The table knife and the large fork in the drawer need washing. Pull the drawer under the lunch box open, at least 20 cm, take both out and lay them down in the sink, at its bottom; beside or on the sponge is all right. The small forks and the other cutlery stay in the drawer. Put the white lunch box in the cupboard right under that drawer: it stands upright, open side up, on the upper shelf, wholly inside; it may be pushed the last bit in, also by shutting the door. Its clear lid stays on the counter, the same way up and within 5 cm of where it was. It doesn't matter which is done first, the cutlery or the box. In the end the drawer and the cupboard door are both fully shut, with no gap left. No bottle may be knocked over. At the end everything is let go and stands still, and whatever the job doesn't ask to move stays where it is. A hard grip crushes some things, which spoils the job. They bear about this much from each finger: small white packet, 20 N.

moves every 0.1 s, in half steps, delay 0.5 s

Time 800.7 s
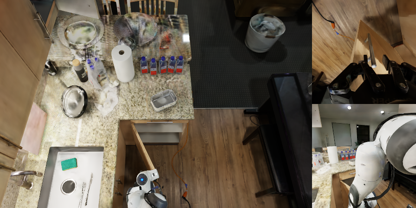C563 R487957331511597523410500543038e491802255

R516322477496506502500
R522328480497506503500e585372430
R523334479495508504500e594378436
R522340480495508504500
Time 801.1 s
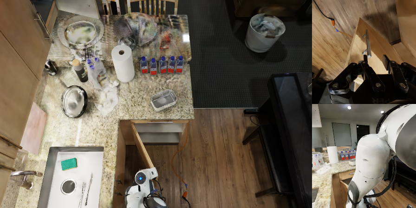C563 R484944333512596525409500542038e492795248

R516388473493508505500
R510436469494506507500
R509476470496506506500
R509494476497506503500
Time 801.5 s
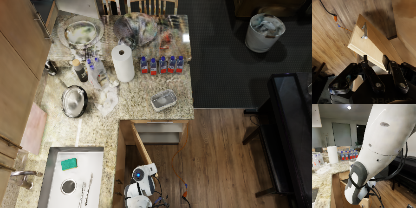C563 R485918335513595527409501541038e499781237

R508496483
R504494485
R501492488
R499492492
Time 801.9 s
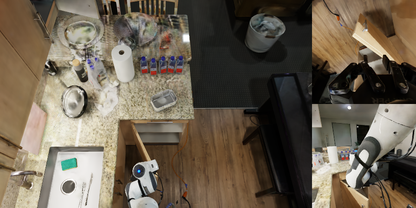C563 R486905334512596524409501542038e506772231

R498494495
R497496499
hold
hold
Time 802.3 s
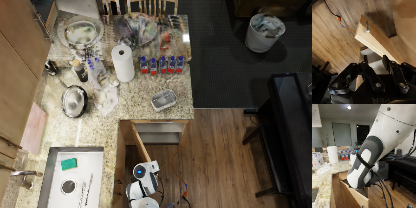C563 R487905333513596524410501544038e507771231

R500500504
R502502504
R502502504
R502502504
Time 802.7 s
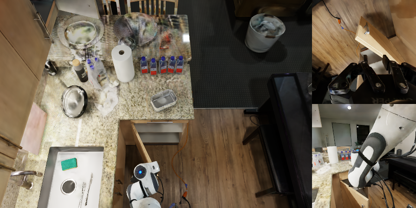C563 R487904331511597523410500545038e509769231

R500502504
R500502504
R500500504
R500500504
R500502504
R502502504
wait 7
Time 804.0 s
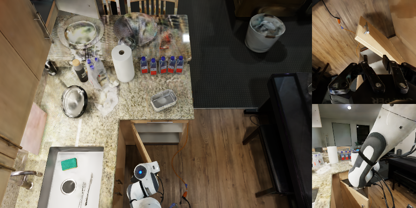C563 R487904332512597523410500544038e509769231

R496496506501502502500e498502501
R492488527503510503500e493506505
R487474560510522507500e485514515
R484458601514538511500e476524526
R485440640517550514500e466534537
R490426669521562517500e460544548
R493416687522570519500e454556560
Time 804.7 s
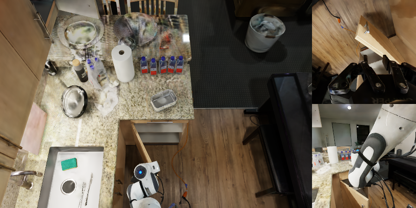C563 R487904332512596524411500545038e508770232

R494410698523576523500e451566568
R498408702524580524500e452576578
R502410702525582526500e453586586
R507414698525582526500e459594595
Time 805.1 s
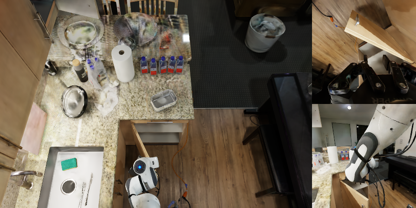C563 R485896349510594531422488562038e506773236

R510424690524580524500e467600602
R511436677523576523500e477602606
R510452662521570523500e487604609
R509468643519564522500e497604606
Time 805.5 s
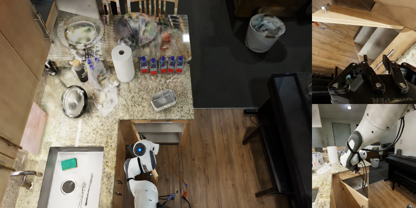C563 R486881379511591540454469583038e502779246

R507482624516558521500e506600602
R505496605513552518500e514594595
R501506587509546516500e520586585
R498514569506538515500e522576574
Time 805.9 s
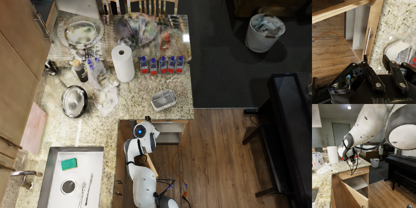C563 R491868406517586548494453588038e500790260

R493516549503528512500e520564559
R488516532500518509500e514548542
R482514514498510505500e509534525
R479512503497506503500
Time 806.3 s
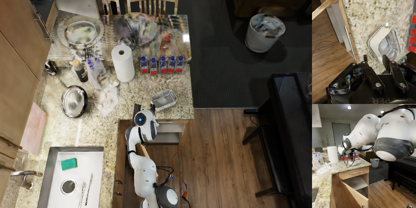C563 R496864423522584551523445580038e501800272

R479510496495504502500
R482510493495502502500
R483510492495502502500
R486510493495500502500
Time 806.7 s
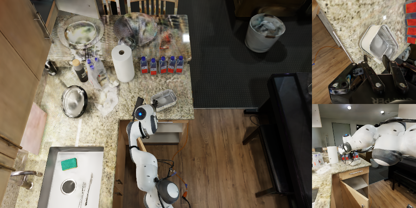C563 R497865430524583551534444575038e504807279

R489510494
R492506497
R497504499
hold
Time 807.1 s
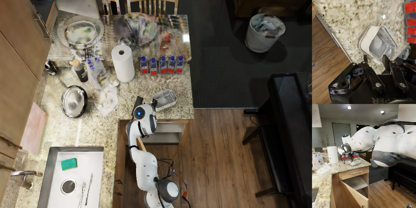C563 R496865430525583551535444575038e504808280

hold
hold
hold
hold
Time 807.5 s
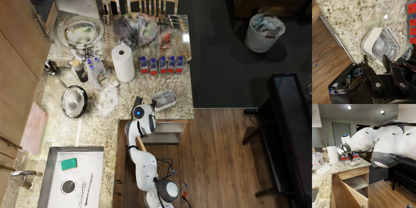C563 R495866430524584549536445576038e504809280

hold
R502512505
R506524513
R513544525500494500500
R516560537500492500500
R517566543500490500500
R514564546503490501500
R507554545503492503500
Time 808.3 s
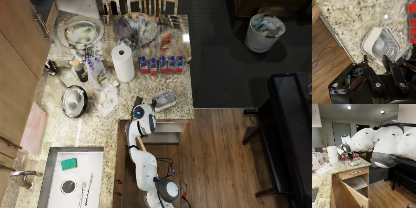C563 R495867430524584549536445576038e504810282

R501546541505492502500
R494528531505494502500
R490514522505494502500
R487506515503494503500
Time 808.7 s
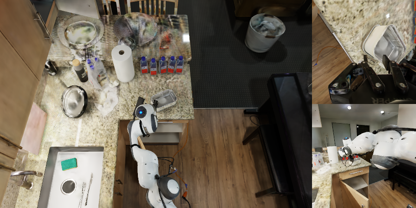C563 R499875434524585548535447577038e507814285

R487500510503496503500
R489500509503496503462
R492502508503496503462
R494504507503498503465
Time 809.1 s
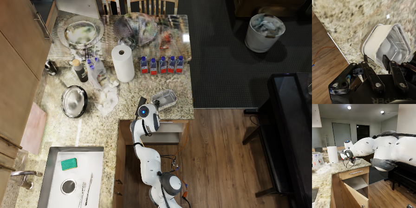C563 R501881437524584548534446577038e509819289

R498502505501498502474
R501500502500498500484
R501498502500498500489
R500498500500498500489
